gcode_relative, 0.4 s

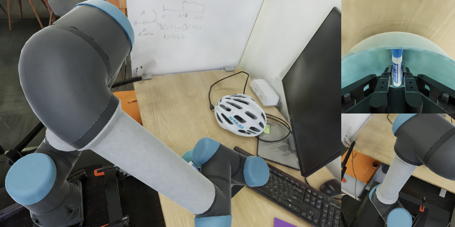R -44 -506 32, 48 17 -86, -33 94 0, 16. Camera -326 -231 740, 62 -28 -73, -32 -94 8

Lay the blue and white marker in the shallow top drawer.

G91 G1 X-2.7 Y-0.9 Z24.1 A0.0 B0.0 C0.0 S0.2
